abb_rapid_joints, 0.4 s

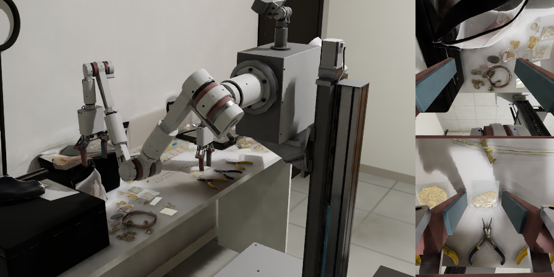R joints 130 -90 -114 -87 18 124 25, 415 -156 14, 0 0 -100, 7 -100 0, 49. L joints -127 -89 101 -113 -14 149 -19, 473 402 209, -1 1 -100, -2 -100 -1, 78. Camera -754 1447 865, 55 -76 -34, -81 -58 0
T_ROB_R: MoveAbsJ [130.0,-90.3,-114.0,-87.4,18.0,123.8,24.6], vmax, fine, tool0;
T_ROB_R: g_MoveTo 49.0;
T_ROB_L: MoveAbsJ [-127.1,-88.7,100.6,-113.2,-13.9,149.4,-18.5], vmax, fine, tool0;
T_ROB_L: g_MoveTo 78.2;

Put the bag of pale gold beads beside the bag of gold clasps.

T_ROB_R: MoveAbsJ [131.7,-90.4,-113.0,-88.0,18.2,126.3,24.6], vmax, fine, tool0;
T_ROB_R: g_MoveTo 68.6;
